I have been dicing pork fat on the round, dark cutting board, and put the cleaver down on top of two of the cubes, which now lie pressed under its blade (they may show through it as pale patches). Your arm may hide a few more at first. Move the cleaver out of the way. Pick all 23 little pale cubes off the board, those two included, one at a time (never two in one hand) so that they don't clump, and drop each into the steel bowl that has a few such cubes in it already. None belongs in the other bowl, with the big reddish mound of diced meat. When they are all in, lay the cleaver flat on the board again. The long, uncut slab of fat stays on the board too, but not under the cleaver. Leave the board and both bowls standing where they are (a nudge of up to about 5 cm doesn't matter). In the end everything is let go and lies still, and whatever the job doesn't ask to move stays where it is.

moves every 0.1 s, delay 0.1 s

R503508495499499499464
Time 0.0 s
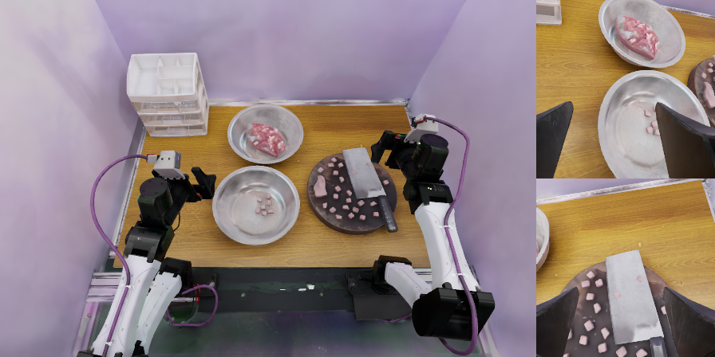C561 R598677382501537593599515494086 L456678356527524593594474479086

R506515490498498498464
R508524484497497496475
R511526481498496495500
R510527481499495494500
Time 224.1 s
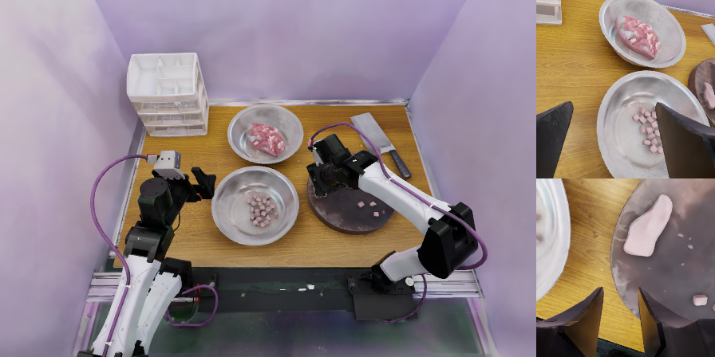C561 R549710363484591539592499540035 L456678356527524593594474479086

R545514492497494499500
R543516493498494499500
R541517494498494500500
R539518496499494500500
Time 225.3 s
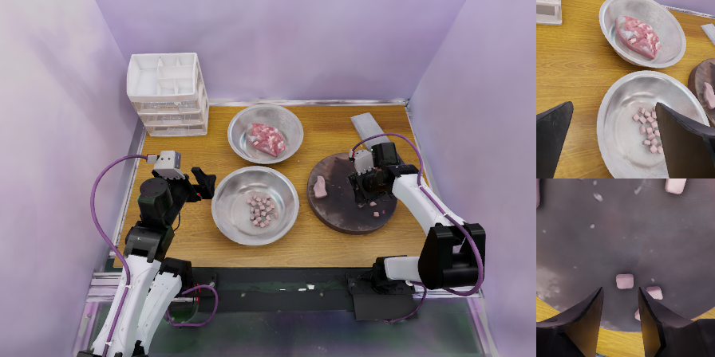C561 R584723362485593535590498543035 L456678356527524593594474479086

R501516497500497502500
R499517496
R499517496
R499517496
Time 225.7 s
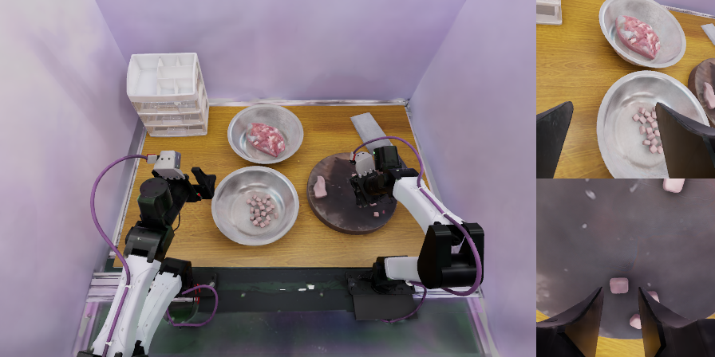C561 R585726363484592536589498545035 L456678356527524593594474479086

R499517496
R499515496
R499512496
R499509495
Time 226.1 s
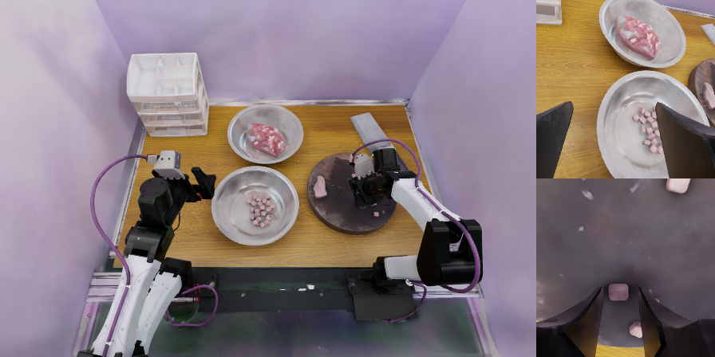C561 R585729363484592536589498545035 L456678356527524593594474479086

R499508494
R499508493497499501500
R499507494497499501500
R500504496
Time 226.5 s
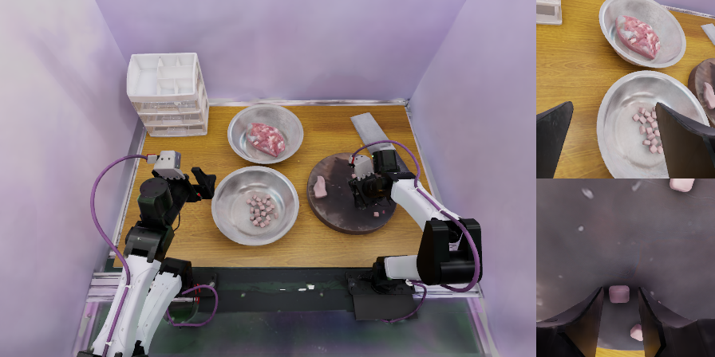C561 R585730362483592536589499545035 L456678356527524593594474479086

R500502498
R500501498
R500501498
R500501498
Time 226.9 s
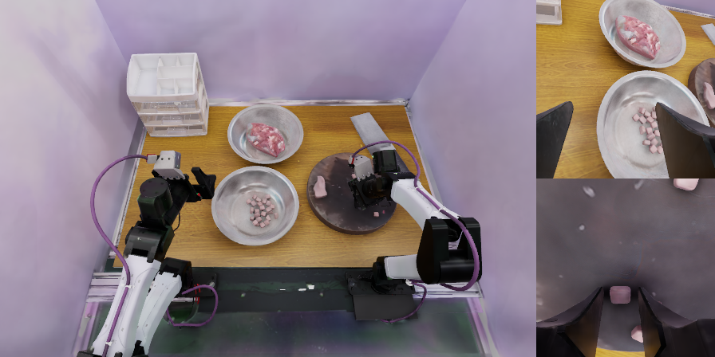C561 R585731362483592535589500546035 L456678356527524593594474479086

R500501498
R500501498
R500501498
R500501498
R500501498
R500501498
R500501498
R500501498
R500501498
R500501498
R500501498
R500501498
R500501498
R500501498
R500501498
R500501498
R501501498
R501501498
R501501498
R500501498499500500465
R500501498499500500465
R499501498499501500478
R499501498499501501488
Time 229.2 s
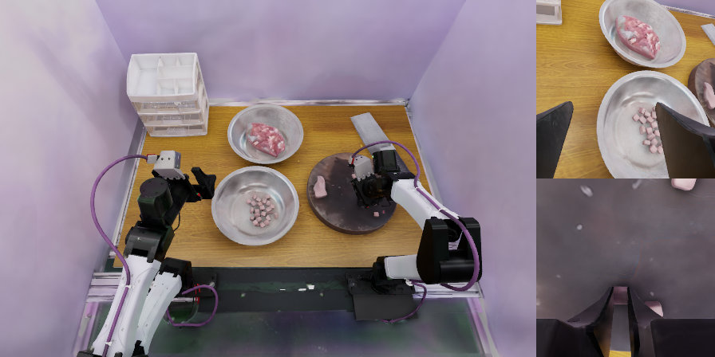C561 R585731362483592535589498546013 L456678356527524593594474479086

R499501498499501501488
R500501498499501501488
R496493498
R493485497
R483473496
R474461497
R466453504504502501490
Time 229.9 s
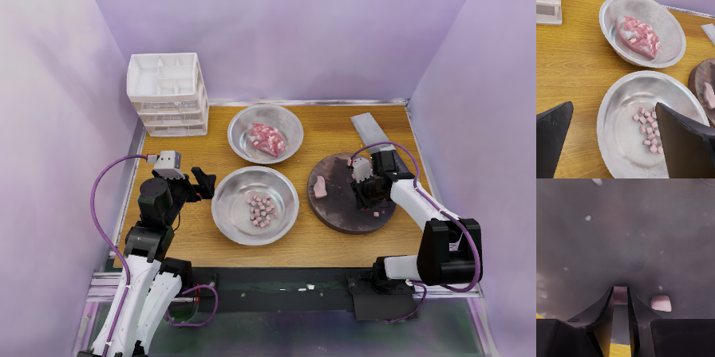C561 R585731360483593532589500546013 L456678356527524593594474479086

R464450511508504501490
R464456510508505501490
R463461509507506501490
R462464510506507501490
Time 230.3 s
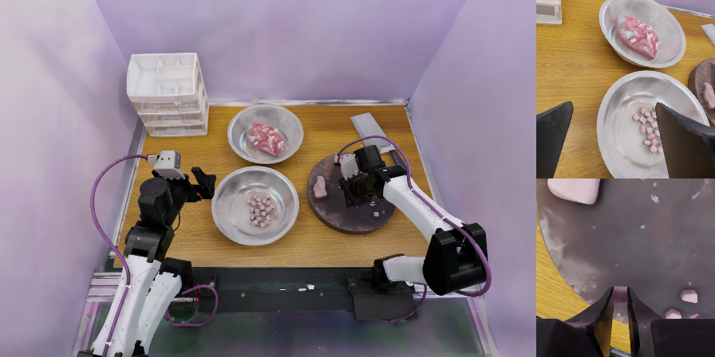C561 R571722357481594529586501550013 L456678356527524593594474479086

R460465511507507502490
R458468512507507502490
R457471511507507502490
R456473512507507502490
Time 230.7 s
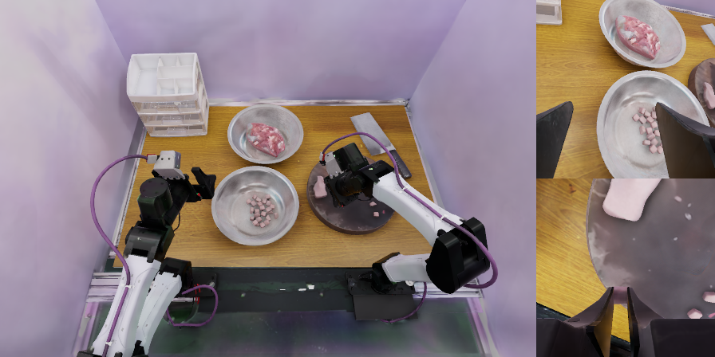C561 R559716355482594530586501551013 L456678356527524593594474479086

R455474512507508503490
R454476513507508503490
R452478512508507503490
R451481512508507504490
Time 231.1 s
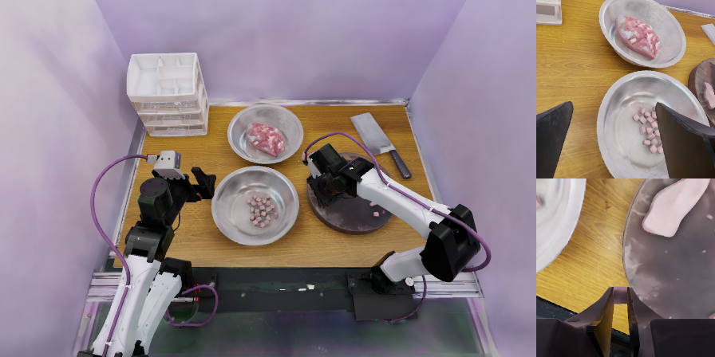C561 R548714354483594529586500551013 L456678356527524593594474479086

R451483512508507504490
R450485512508507505490
R449486513509507505490
R448491513509506506490
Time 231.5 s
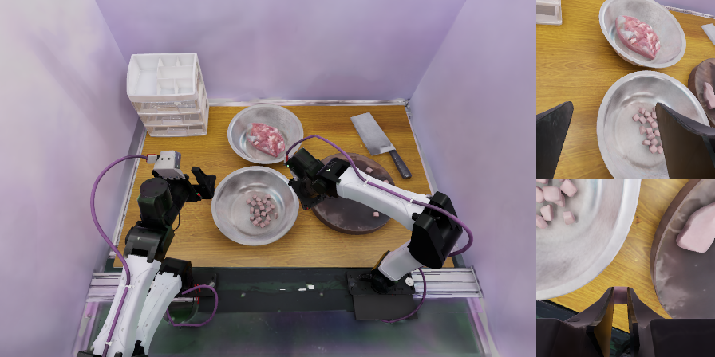C561 R536715352485594530586498550013 L456678356527524593594474479086

R448494514509506507490
R448499516509506508490
R448502517510506508490
R452504518510506509490
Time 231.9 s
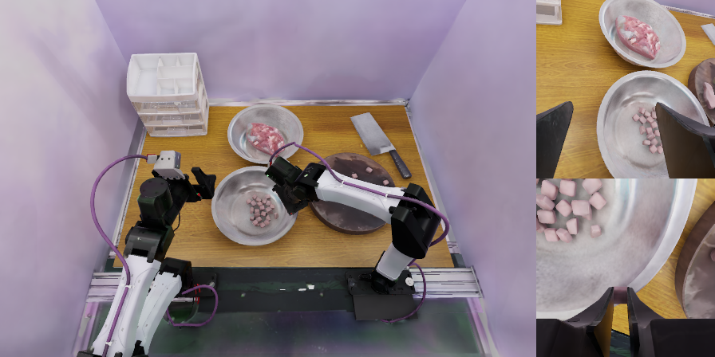C561 R524720350488595529587496550013 L456678356527524593594474479086

R457504518511505509490
R462501519511505510490
R468494520510505510490
R473494518509504509490
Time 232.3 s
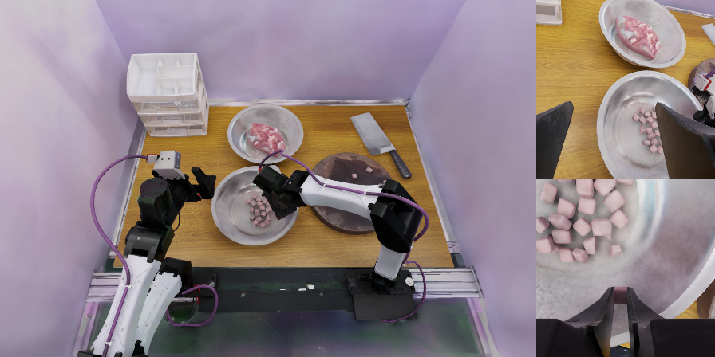C561 R516727350488594531587496549013 L456678356527524593594474479086

R477496517509504508490
R479497515508504508490
R481499514508503507490
R483500512507503506490
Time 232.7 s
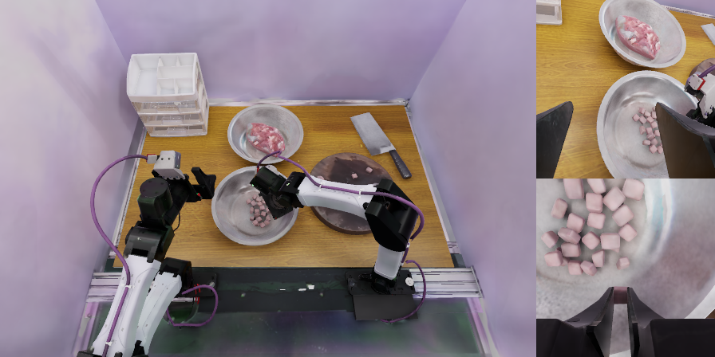C561 R514729351485593533588497548013 L456678356527524593594474479086

R483501512507503505490
R483500511507503505490
R484500511507503505490
R486497511507503505490
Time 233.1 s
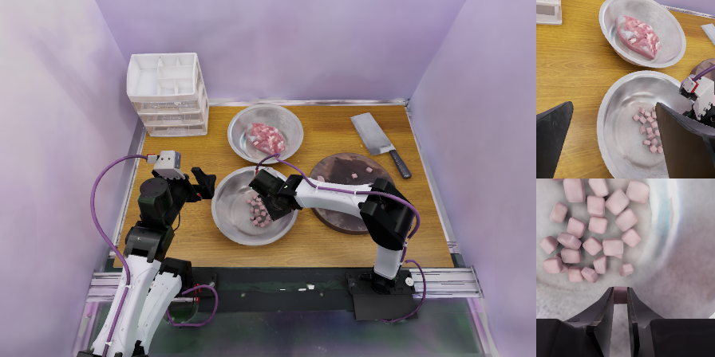C561 R513732351485593533588497548013 L456678356527524593594474479086

R486494512507503505490
R486491512507503505490
R486491512506503505490
R487491512506503505490
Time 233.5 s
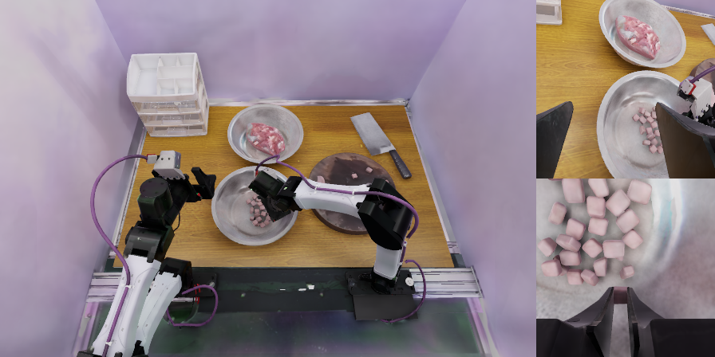C561 R512733351485593534588497547013 L456678356527524593594474479086

R487491512506503505490
R487491511506502505490
R489491509505502504490
R491492507503501503490
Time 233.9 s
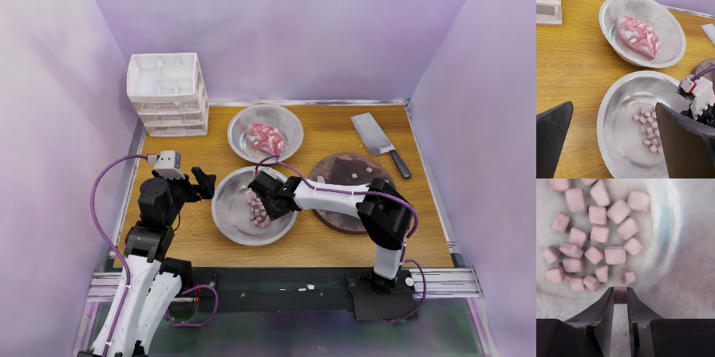C561 R511733353484592537589497546013 L456678356527524593594474479086

R494493505502500503490
R495495503
R498497501
R500497500
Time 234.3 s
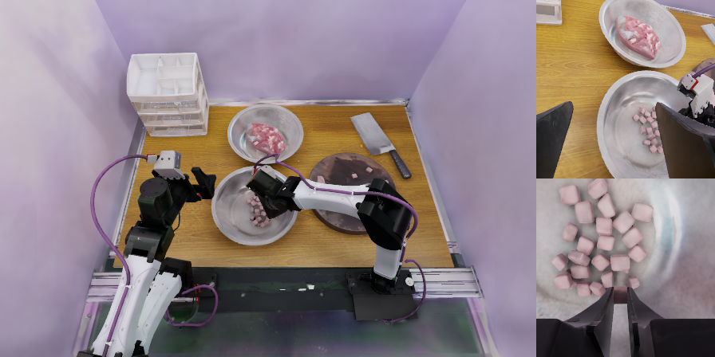C561 R509732354482590539589498545013 L456678356527524593594474479086

R500498500
R501498500
R501498500
R500498500
R500498500
R500498500
hold
R500498499
R500498499
R500498499
hold
hold
R500498499
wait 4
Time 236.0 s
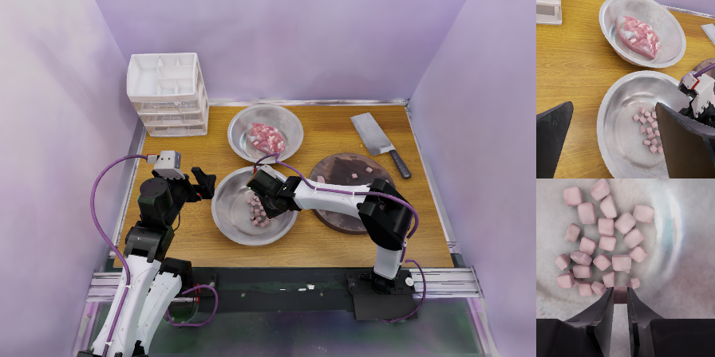C561 R509731354481590539589499546013 L456678356527524593594474479086

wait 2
R501501500500500499521
R501501500500501499521
R501501500499501499519
hold
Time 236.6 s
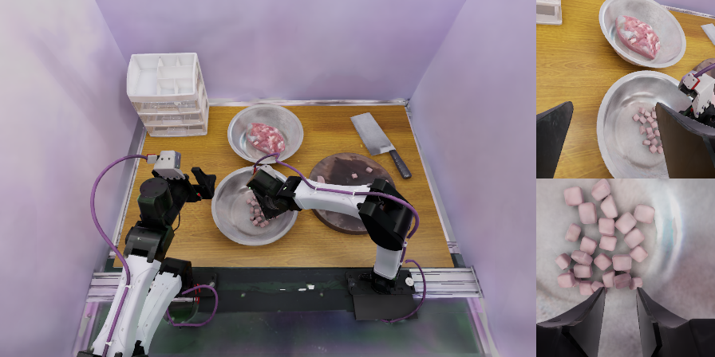C561 R509731354481590539589499546032 L456678356527524593594474479086

hold
hold
R500503499
R503490501
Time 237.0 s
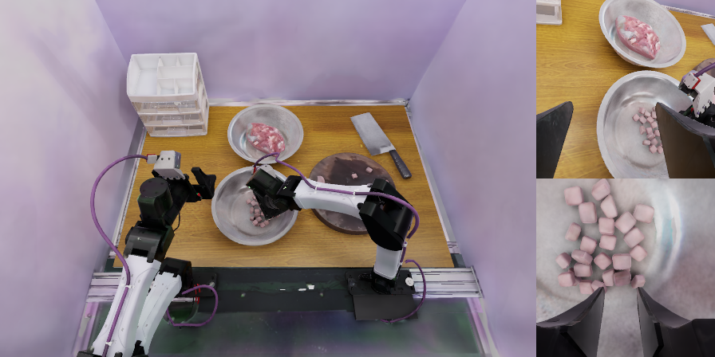C561 R509730354481590539589499546033 L456678356527524593594474479086

R505478502499502499500
R513465506
R521457509500503500500
R532458512499504500500
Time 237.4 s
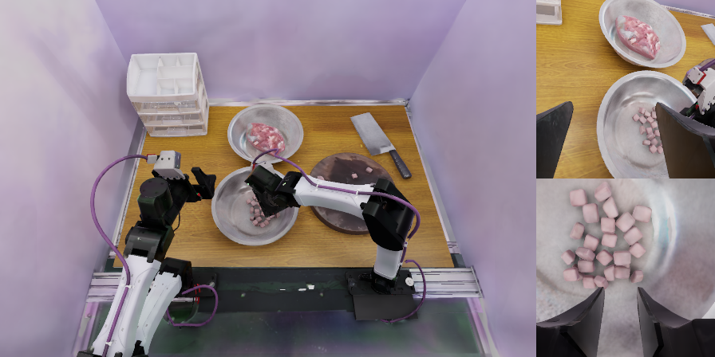C561 R509725354482591538589498545033 L456678356527524593594474479086

R538463514499503499500
R541473515498502498500
R542481514498501497500
R542487514498500497500
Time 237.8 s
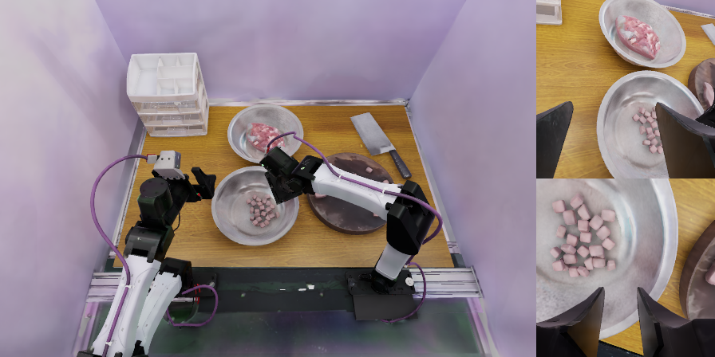C561 R519713360483590540592500540033 L456678356527524593594474479086

R542488515498499498500
R543492515498499499500
R544496514
R544502513497499498500
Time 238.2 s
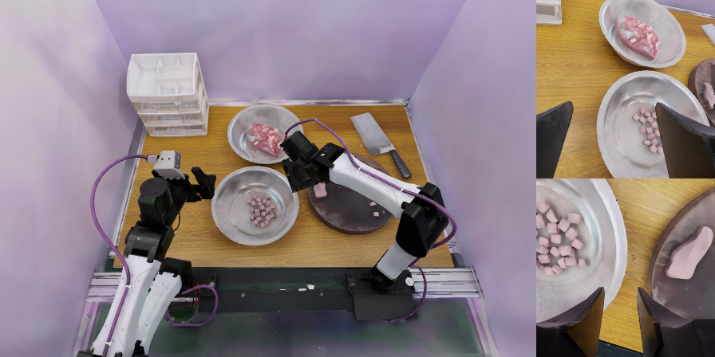C561 R532708367484590540593500536033 L456678356527524593594474479086

R544508511496498497500
R544513510496498497500
R544515510496498497500
R544515510496498498500
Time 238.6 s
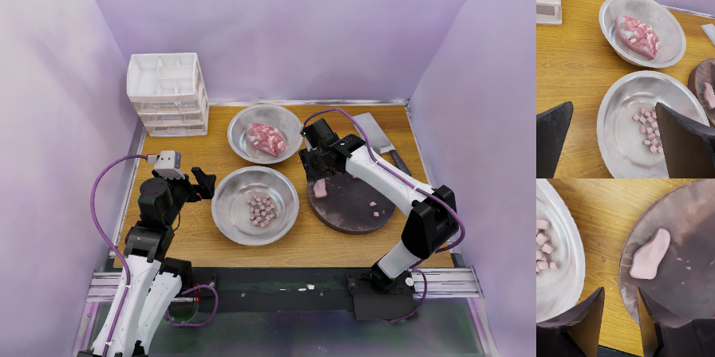C561 R545707373486591540594500533033 L456678356527524593594474479086

R542514512497498499500
R541516512498498499500
R539518512498498499500
R537519514
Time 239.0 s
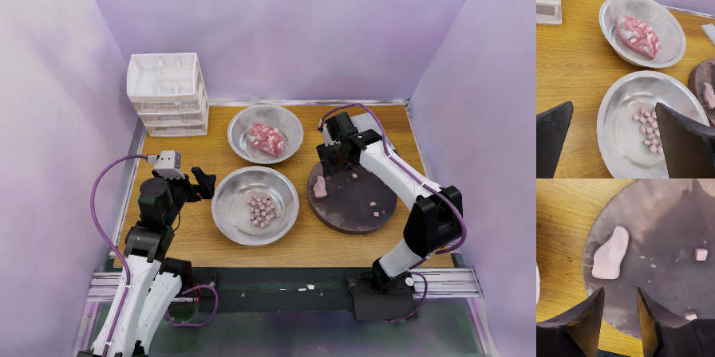C561 R559709378489592538595499530033 L456678356527524593594474479086

R536520516499498500500
R536524517
R535529517498498500500
R534536516497498500500
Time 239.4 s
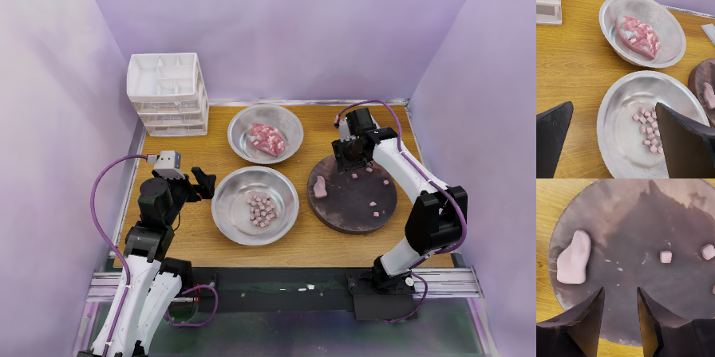C561 R571710383490592539596498528033 L456678356527524593594474479086

R531538515497498500500
R521532510498497501500
R515532508499496501500
R510531506499496501500
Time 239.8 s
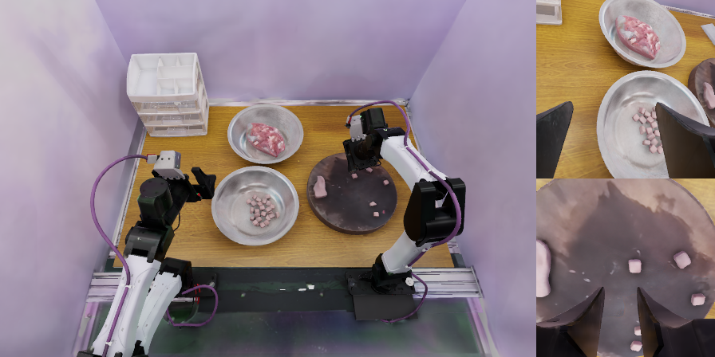C561 R581717388492592538596498526033 L456678356527524593594474479086

R510533505499497501500
R510532504498497501500
R507530502498498501500
R503527501499498502500
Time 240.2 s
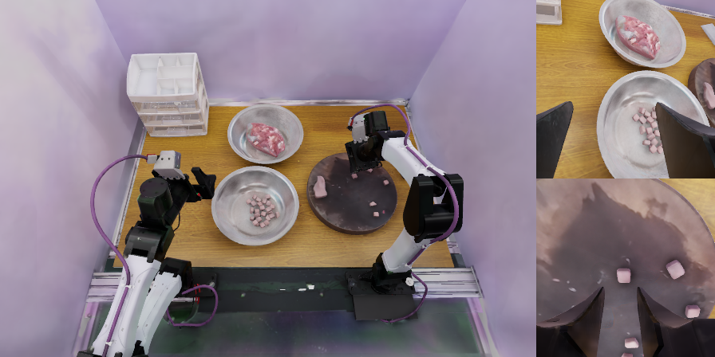C561 R584722390491592538596498527033 L456678356527524593594474479086

R500526499
R500526497498498502500
R500526498
R501526498
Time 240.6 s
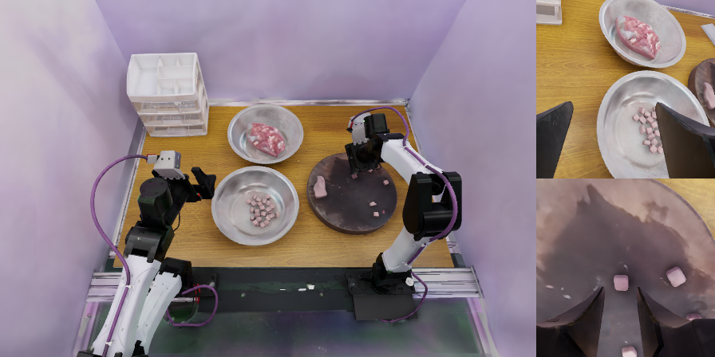C561 R584725390491592538596498528033 L456678356527524593594474479086

R501525497
R501522496
R501518496
R501517496
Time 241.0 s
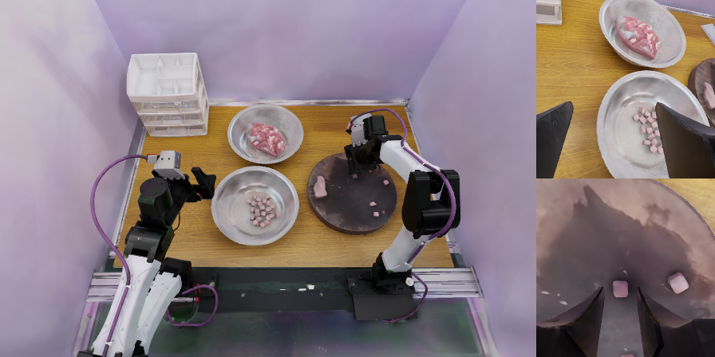C561 R584727391490592538596498528033 L456678356527524593594474479086

R501517495
R501517495
R501515495
R500509497
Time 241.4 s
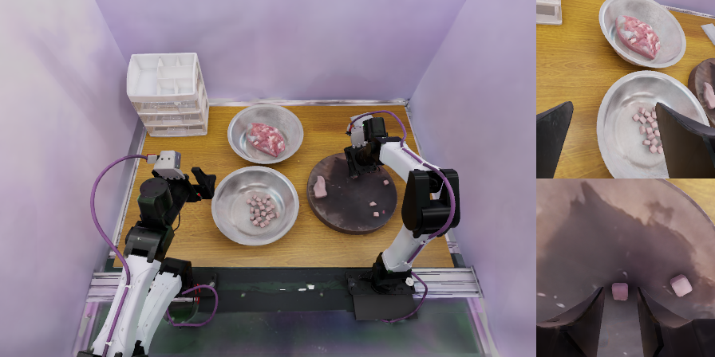C561 R585730390490592537596499529033 L456678356527524593594474479086

R499502500
hold
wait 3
R499501500501500500467
R499501499500500500467
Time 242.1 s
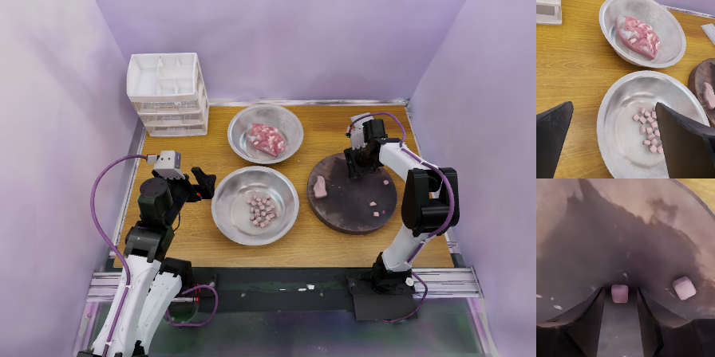C561 R585731390489592537596499529027 L456678356527524593594474479086

R499501498500500500480
R499501497499500500493
R499501497499500500493
R499501497499500500493
R497493497
R495484496499499500493
R484472493
R475459491500498500493
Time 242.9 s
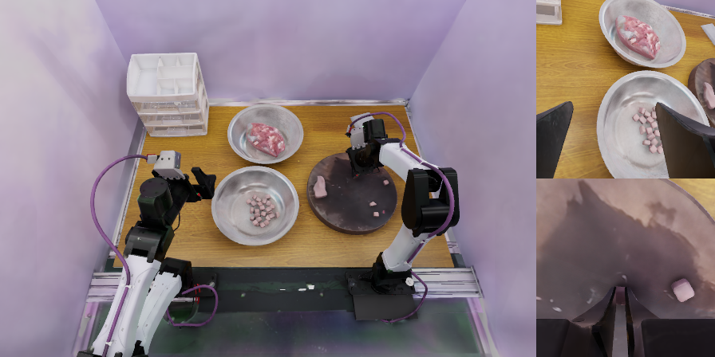C561 R585731390489592537596499529008 L456678356527524593594474479086

R465452491
R460448494504499500493
R460452494504501500493
R462460492503503499493
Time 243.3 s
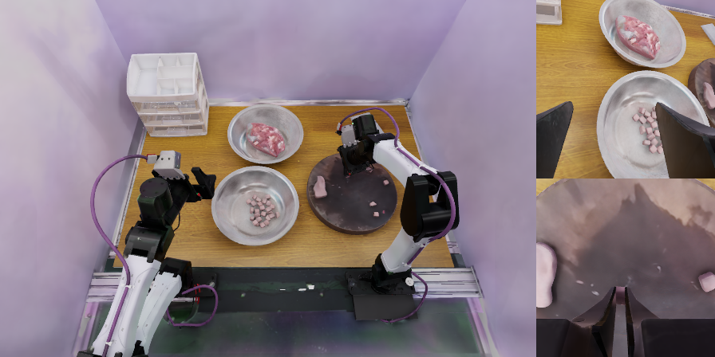C561 R574723387486593535594501535008 L456678356527524593594474479086

R462466490502504499493
R461467491503504499493
R461468492504504499493
R460468493505504499493
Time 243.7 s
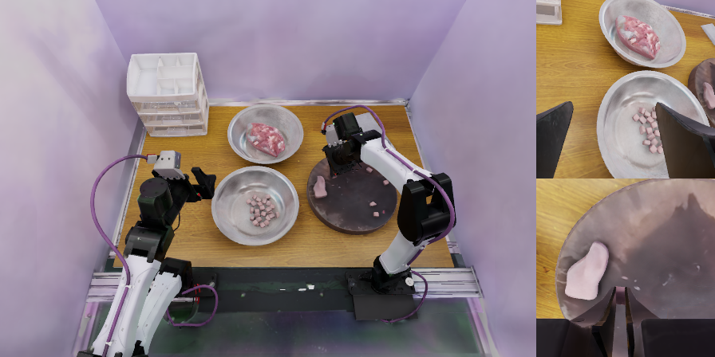C561 R560719383485593533593502538008 L456678356527524593594474479086

R460471493505504499493
R460474493504504499493
R460478494504505499493
R460483494503505499493
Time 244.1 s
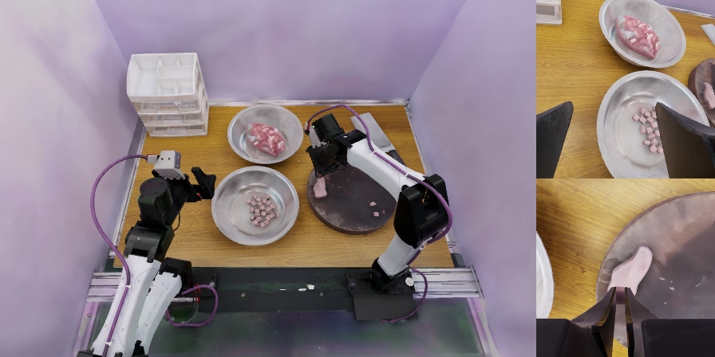C561 R547714380483592535592501540008 L456678356527524593594474479086

R460488494502505498493
R459490493502505498493
R459490494503505498493
R459490494504504499493
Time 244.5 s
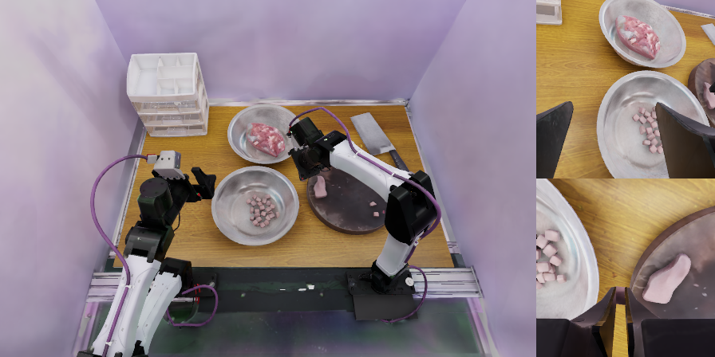C561 R533713377483592535591501541008 L456678356527524593594474479086

R459492494504504499493
R459493495504504499493
R459496496504505499493
R459497495504504499493
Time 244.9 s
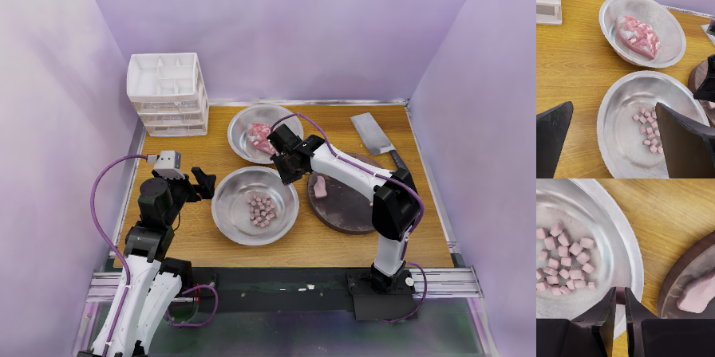C561 R519715373483592535590501543008 L456678356527524593594474479086

R460500495504504499493
R460501495505504499493
R461504496505504500493
R461506496505504500493
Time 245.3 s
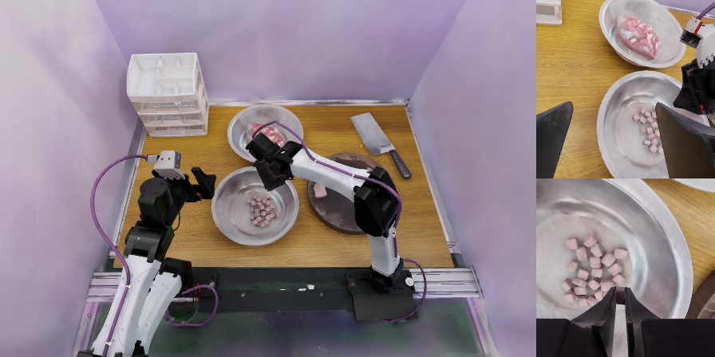C561 R506719370483592534590500544008 L456678356527524593594474479086

R464508498505504500493
R467506501506504501493
R472504503507504502493
R480496506507504503493
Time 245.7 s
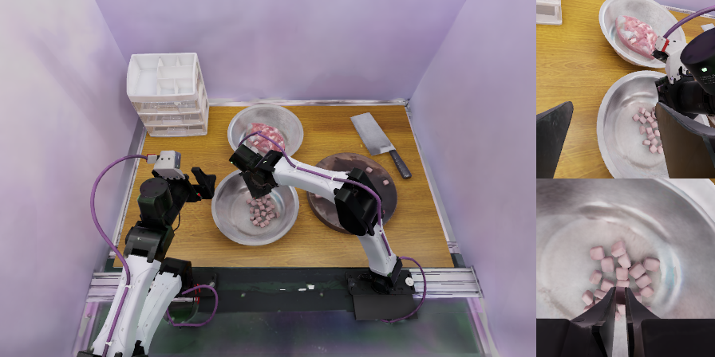C561 R497727366485593533589499545008 L456678356527524593594474479086

R482493508507504503493
R483493509507504503493
R482495508507503503493
R483496506507503502493
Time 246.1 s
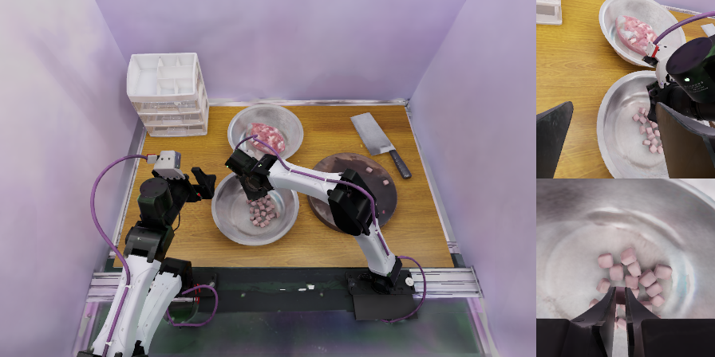C561 R494730366484593534590499544008 L456678356527524593594474479086

R484495505506503502493
R485494506506503502493
R485493506506503502493
R485492507507503503493
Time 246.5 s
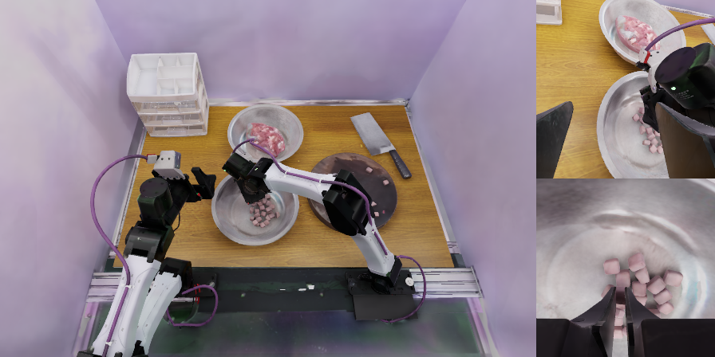C561 R492733365485593534590499544008 L456678356527524593594474479086

R486490507507503503493
R488488507507503503493
R491488507506503502493
R492488506506503501493
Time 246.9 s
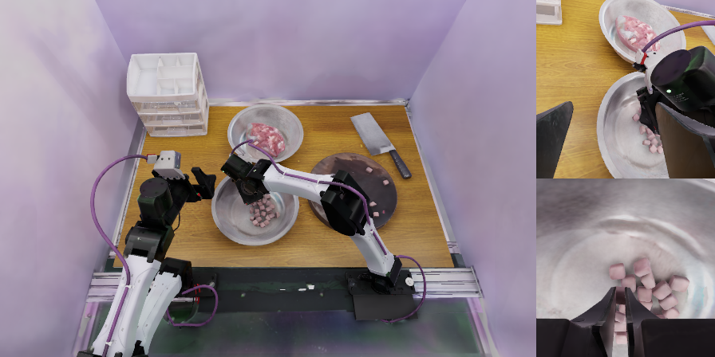C561 R491734366483592534590500544008 L456678356527524593594474479086

R493488506506503501493
R493488506505503501493
R493489505505502501493
R495492504503502501493
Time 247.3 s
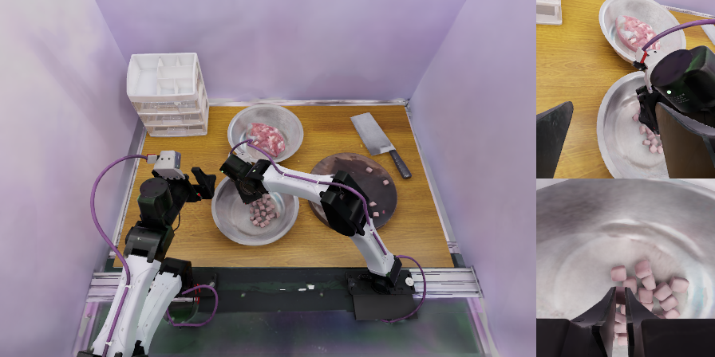C561 R490733366483591537590499543008 L456678356527524593594474479086

R500497502
hold
R502501499
R502501499
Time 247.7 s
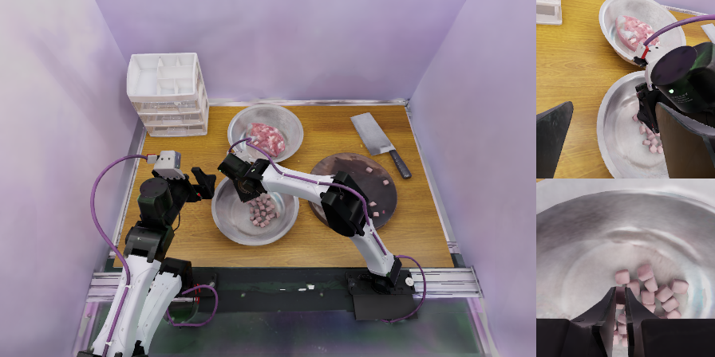C561 R488731367483590540591499542008 L456678356527524593594474479086

R502501499
R502501499
R501501499
hold
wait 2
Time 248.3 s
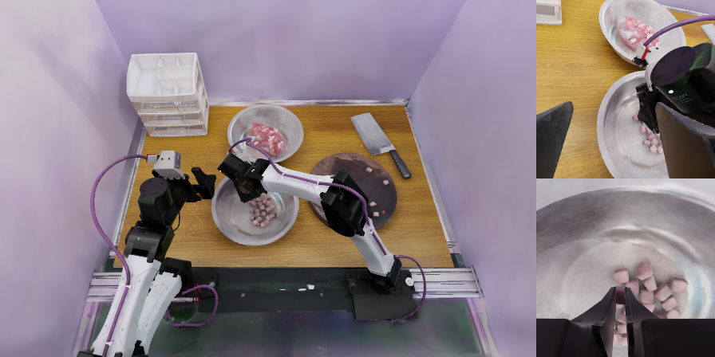C561 R489731367484590540591498542008 L456678356527524593594474479086

hold
R500499500500499500531
R500499500500499500531
R500500500500499500527
hold
